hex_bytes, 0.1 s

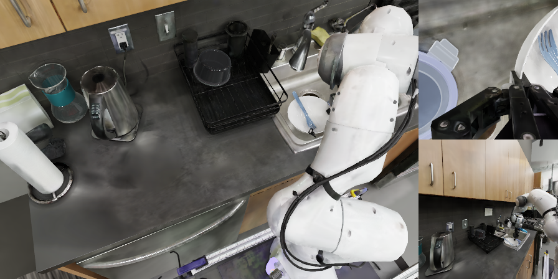R 467 966 704, -41 91 -9, -89 -41 -17, 4. Camera 1070, -1 86 51, 100 1 0

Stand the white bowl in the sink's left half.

8007EC82F800800800FFF
